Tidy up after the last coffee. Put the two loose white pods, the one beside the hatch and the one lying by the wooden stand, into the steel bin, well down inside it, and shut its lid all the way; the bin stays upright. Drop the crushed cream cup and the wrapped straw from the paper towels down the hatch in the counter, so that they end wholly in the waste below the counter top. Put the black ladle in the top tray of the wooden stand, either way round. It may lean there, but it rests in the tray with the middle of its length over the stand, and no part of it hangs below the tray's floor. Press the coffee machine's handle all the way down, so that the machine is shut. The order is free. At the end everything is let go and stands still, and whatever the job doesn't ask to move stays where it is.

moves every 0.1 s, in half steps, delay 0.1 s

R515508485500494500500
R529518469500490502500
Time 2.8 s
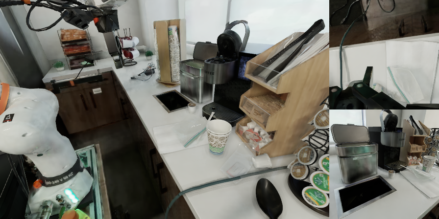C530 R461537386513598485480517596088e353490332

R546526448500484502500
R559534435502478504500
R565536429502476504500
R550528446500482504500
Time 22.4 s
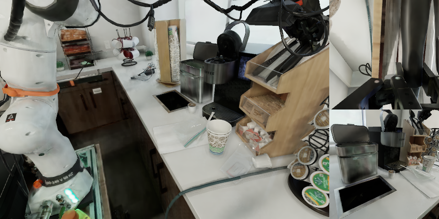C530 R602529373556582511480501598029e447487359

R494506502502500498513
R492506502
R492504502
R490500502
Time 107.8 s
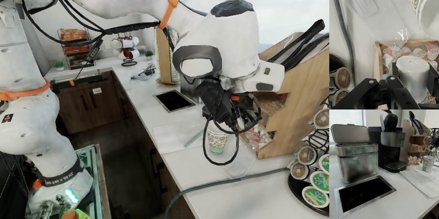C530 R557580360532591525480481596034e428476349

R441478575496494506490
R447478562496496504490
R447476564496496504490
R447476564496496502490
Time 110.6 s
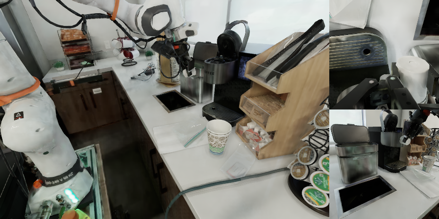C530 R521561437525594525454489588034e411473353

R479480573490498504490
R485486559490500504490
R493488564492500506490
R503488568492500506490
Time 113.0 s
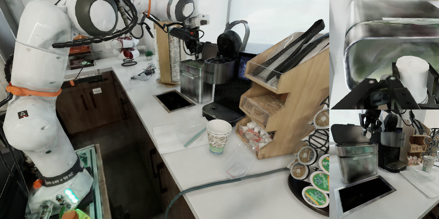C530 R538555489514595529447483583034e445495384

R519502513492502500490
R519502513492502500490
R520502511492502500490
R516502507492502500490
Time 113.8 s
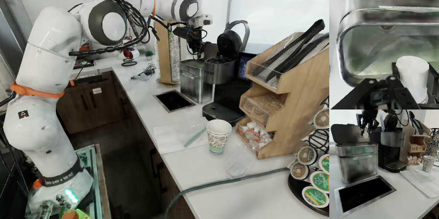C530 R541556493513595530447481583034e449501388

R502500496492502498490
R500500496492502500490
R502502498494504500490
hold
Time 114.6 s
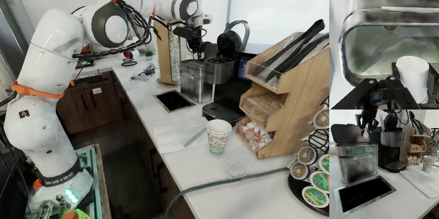C530 R542556493514596526448485584034e449503390

hold
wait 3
R500520504
R502540508500500502490
R503568514498500504490
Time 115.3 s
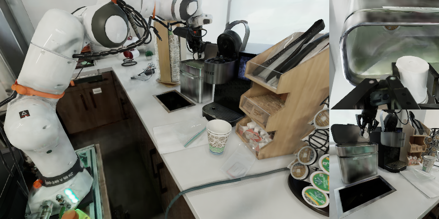C530 R542556493514596525448485584034e449503390

R507588520498500506490
R511582523
R517582529
R519580531502500502490
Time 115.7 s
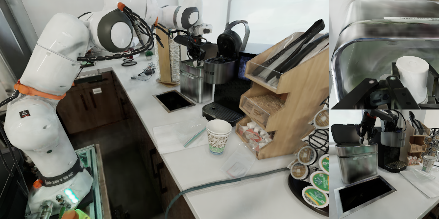C530 R541568494510597523448486584034e451507392

R517564527
R519568529
R521574531
R519558527
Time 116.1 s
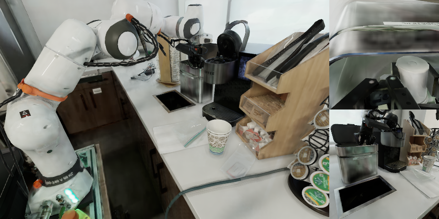C530 R542580497508597522448485584034e454513395

R519562527
R519558527
R517552523
R517548523
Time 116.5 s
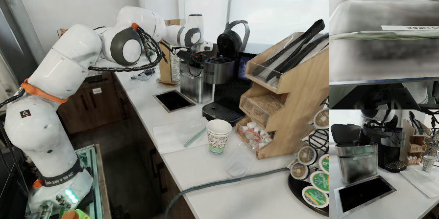C530 R543590499508597522448485584034e456519397

R517542519
R517536519
R515526515
R513522515
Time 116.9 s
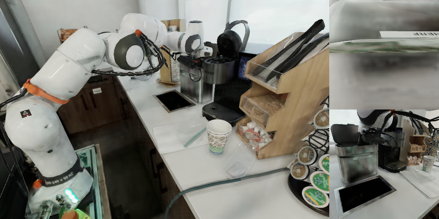C530 R543596501508597522448485584034e457523399

R513518513e506524508
R511518513
R512514511
R514516511
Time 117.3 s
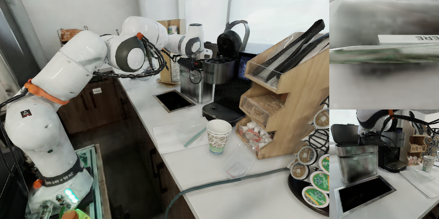C530 R544599502508597522448485584034e457525400

R514516511
R514512511502502498530
R514508509502502498530
R512504507502502498530
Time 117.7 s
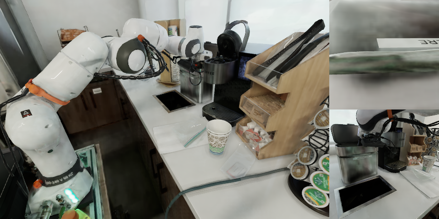C530 R544601502508597522448485584038e457526400

R510502504502502498522
R508500502502500498513
R508500502
R506500502
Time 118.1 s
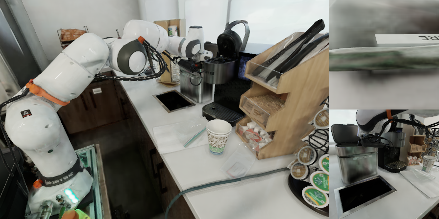C530 R544602503508597523448485584064e457527401

R506502502
R504502502
R504502502
hold
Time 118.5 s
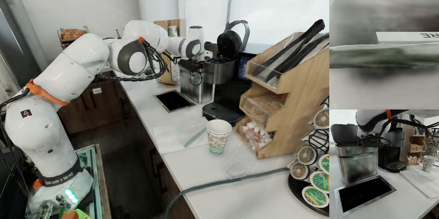C530 R545602503509597523448485584064e458528401

hold
hold
hold
hold
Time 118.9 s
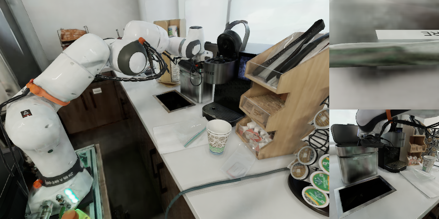C530 R545602503509597523448485584064e458528401

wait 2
R496476494
R493454488
R485418477
R477386467
R468362455498500502495
R458352446498500502495
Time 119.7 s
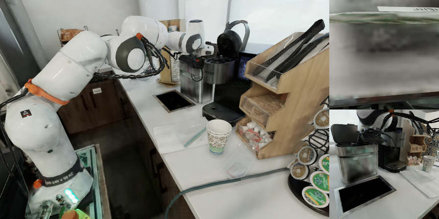C530 R547591503512596525448484584063e457523399

R453346442498498500490
R449348438498498500494
R464350448502496492484
R484354461505494482489
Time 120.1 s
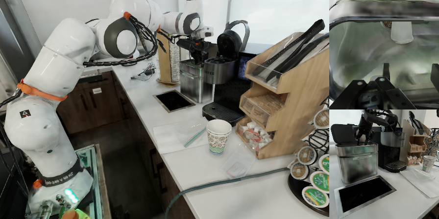C530 R546567498516595528448485584051e453511394

R511374480507492470479
R532392497512490460487
R548410510512488456476
R555418515512488455486
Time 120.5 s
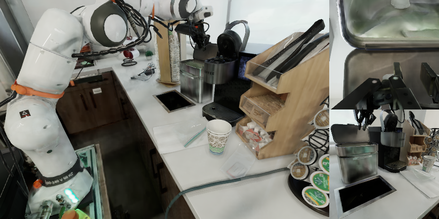C530 R551545498531588535444488582028e449502390

R563424519512488453475
R569424523512490451484
R565468529508492464485
R560512539503494476492
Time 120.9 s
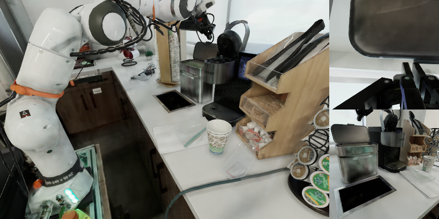C530 R562532502550575543439495579005e449502390

R550534538501494486500
R548546542500496490500
R546548542500496492500
R533530532500496494500
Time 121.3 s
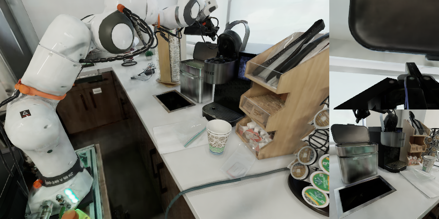C530 R569537506554571545437498578000e452509393

R521514523500498494500
R511500515
R504492508
R486496495
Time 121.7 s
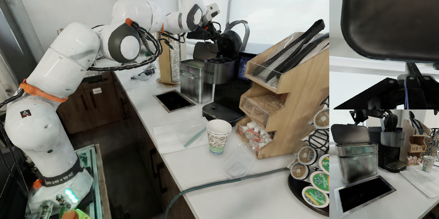C530 R572541509555570546437498578000e455516396

R471504483
R451504470
R434502455
R438498453494500504500
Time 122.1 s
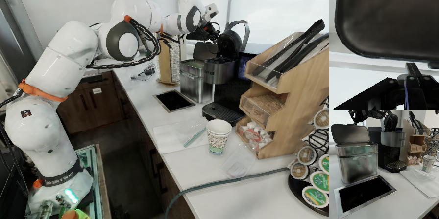C530 R571541510556568548436499577000e454513395

R434500447494502506500
R436504445496504506500
R438510447496504506500
R442514451496504506500
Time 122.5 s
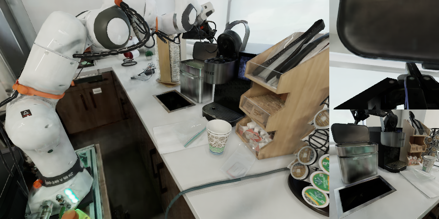C530 R565539507556568548435500576000e449504391

R446516456496504506500
R452516460498504504500
R456516462
R458514464
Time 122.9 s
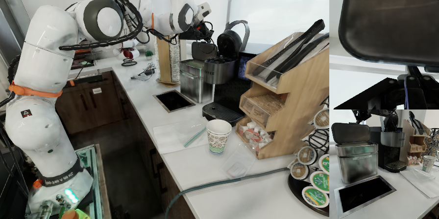C530 R561539505556568547435500576000e446499388

R458514464
R459510466
R465508468
R471506473
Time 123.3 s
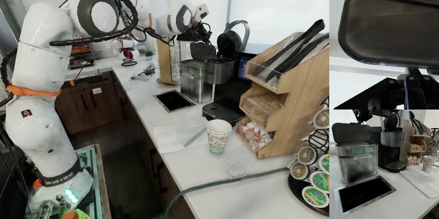C530 R558541503556569547435500576000e444496387

R475506475
R479506477
R479510479
R483516483
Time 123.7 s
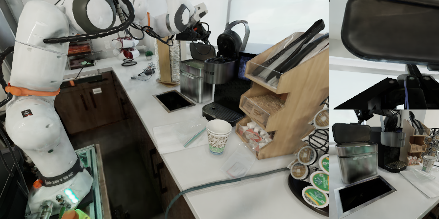C530 R557539501556568547436500577000e442494385

R486520489
R494520496
R500514500
R502506502
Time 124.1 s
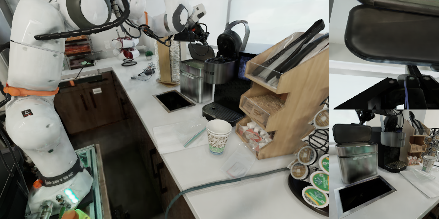C530 R555541499555570546437500577000e441492384

R504500504
R504498504
R504496504
R504498504
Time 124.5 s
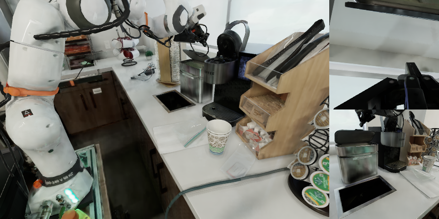C530 R555542499555570546437500577000e441492384

R504498504
R504498504
R504498504
R504498504
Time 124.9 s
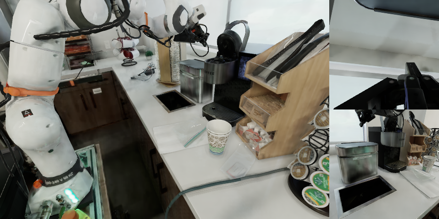C530 R555542499555570546437500577000e441492384

R504498504
R504500504
R504502504
R502504504
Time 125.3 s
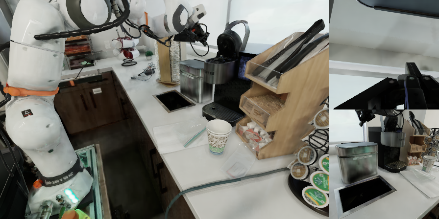C530 R555541499556569546437500577000e441492384

R502504504
R502504502
hold
hold
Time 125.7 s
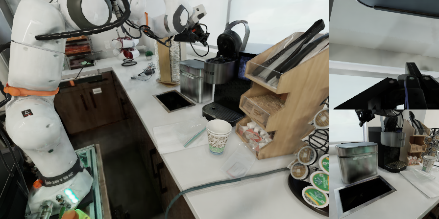C530 R555541499556569546437500577000e441492384

hold
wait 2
R501482488
R503464476498502502500
R506430452498506502500
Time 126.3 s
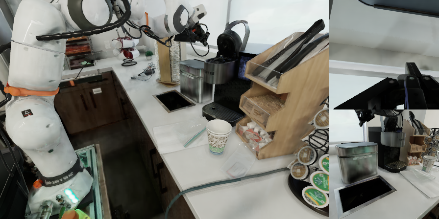C530 R556541500556569546437500577000e441492384

R509402430496508504500
R506380414496510506500
R502370406498510506500
R504372404498510506500
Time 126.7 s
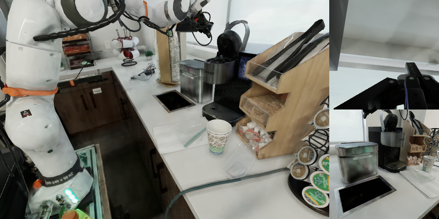C530 R559527492558570542441501581000e440490381

R506378404498508506500
R525396401498506506500
R541408400498504506500
R554440410498502506500
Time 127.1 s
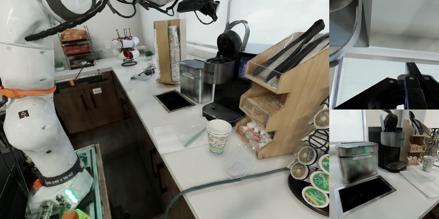C530 R563508477560571537446501584000e437486376

R564464423
R567482437
R550494466
R555504472
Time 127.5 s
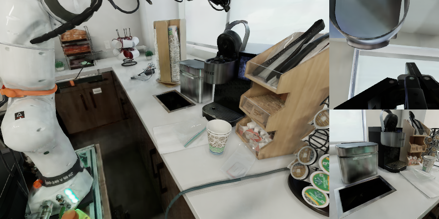C530 R572501464560572535449502586000e440487373

R563510475502496502500
R571510469502496502500
R575530483502496502500
R574546501502494502500
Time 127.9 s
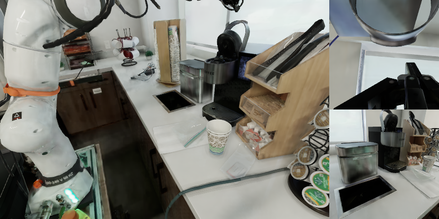C530 R581502458560572534449502586000e446491374

R557544517504494502500
R547546526504494502500
R541542528504494500500
R527524521504494500500
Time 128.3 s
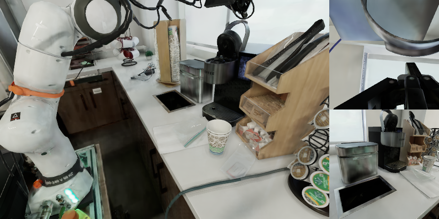C530 R589510459560573534449501586000e453497377

R517510517504494500500
R507498512504494500500
R502492508504494500500
R480496497504494500500
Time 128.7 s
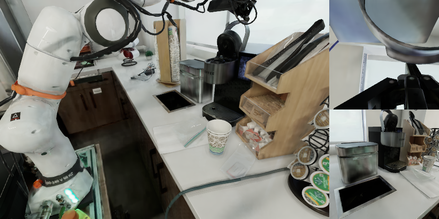C530 R592513460560572534449502586000e456501379

R463502484504494502500
R439498467
R416492450
R399492437
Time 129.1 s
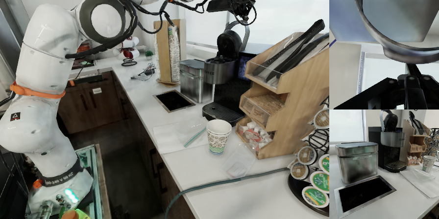C530 R590512460560571536448501585000e453498377

R385498431
R379510426
R373524424
R373542424
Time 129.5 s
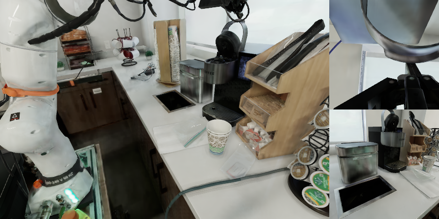C530 R581508454561570537448500585000e442487370

R373556424498498506500
R377570426498498506500
R381574429
R389580433
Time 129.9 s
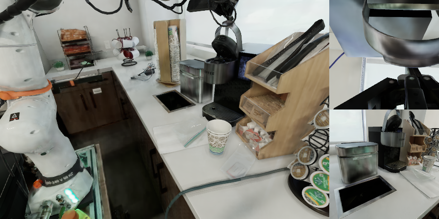C530 R568512446559571537447500585000e429478362

R397584435
R405588440
R413590442
R430570453
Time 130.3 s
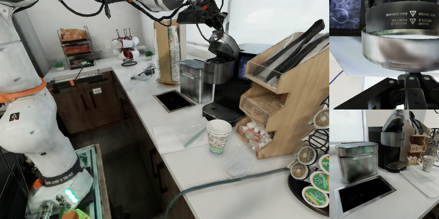C530 R558522440558572537447500585000e420475357

R442560459
R450554464
R459540468
R463538470
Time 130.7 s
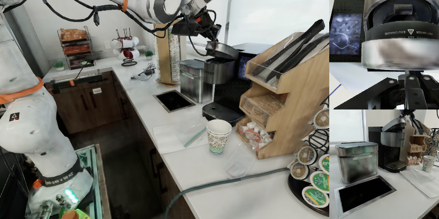C530 R552531437558573537447500585000e416474355

R465536472
R469528475
R469528475
R471528477
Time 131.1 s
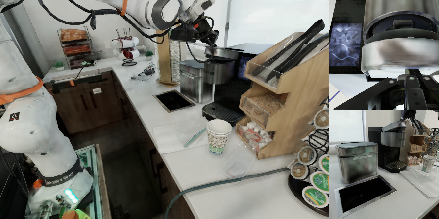C530 R551535436558573537447500585000e415473355

R471528477
R473524477
R475524479
R475524479
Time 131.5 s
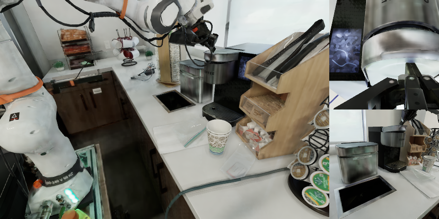C530 R550537436558573537447500585000e415473354

R475526479
R475524479
R475520479
R475520479
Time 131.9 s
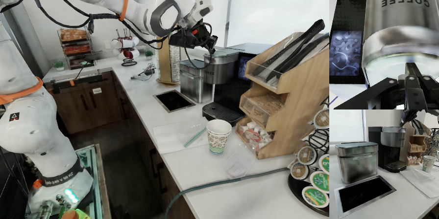C530 R550539436559572537447500585000e415473354

R475522481
R475522481
R475522481
R477522481
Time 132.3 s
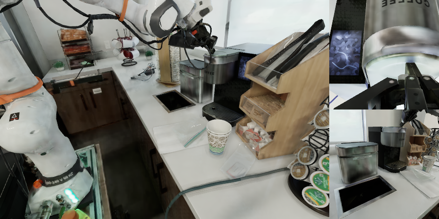C530 R549539435559571537447500585000e414473354

R479522483
R485522487
R490522492
R494522494
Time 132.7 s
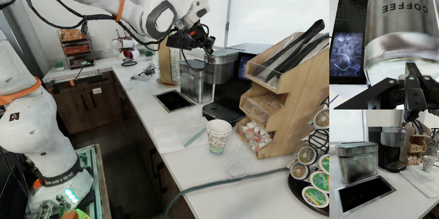C530 R547539434560571538447500585000e412473353

R496522496
R498522498
R498522498
R488508493
R480494489
R455470478496500506514
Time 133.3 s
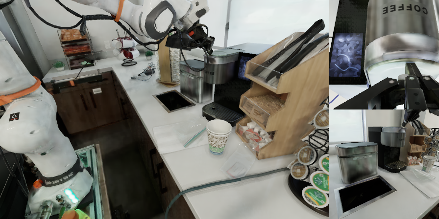C530 R547539433560571538447500585000e410473352

R435444469494500508509
R418438460491500514538
R410438458489502516529
R416450458489502516529
